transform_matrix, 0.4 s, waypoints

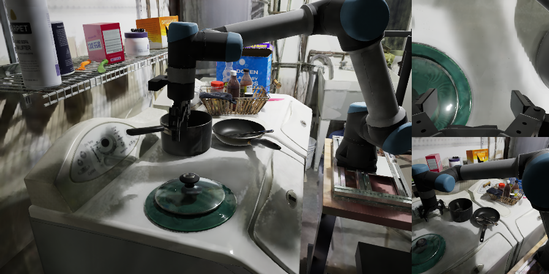R 537 481 134, 5 2 -100, 15 -99 -1, 80. Camera 182 1233 467, 32 -87 -38, -94 -34 0
matrix: 0.986 0.154 0.055 0.537 0.154 -0.988 0.016 0.481 0.057 -0.007 -0.998 0.134; gripper: 0.080

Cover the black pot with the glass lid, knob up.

matrix: 0.969 0.249 -0.005 0.461 0.249 -0.969 -0.003 0.592 -0.005 0.002 -1.000 0.112
